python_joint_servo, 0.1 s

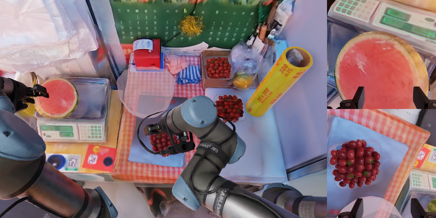R joints -36 -79 -128 -41 92 -141, 368 2 208, 17 34 -93, -30 91 28, 68. L joints -47 -107 -111 -48 69 206, 554 517 98, 27 -21 -94, -25 93 -28, 68. Camera 76 -8 979, 44 -1 -90, 0 -100 1
right.servo_j([-0.621, -1.383, -2.228, -0.709, 1.607, -2.464])
right.gripper.move(0.068)
left.servo_j([-0.816, -1.865, -1.944, -0.834, 1.204, 3.593])
left.gripper.move(0.068)

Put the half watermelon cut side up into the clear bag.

left.servo_j([-0.765, -1.952, -1.894, -0.813, 1.195, 3.654])
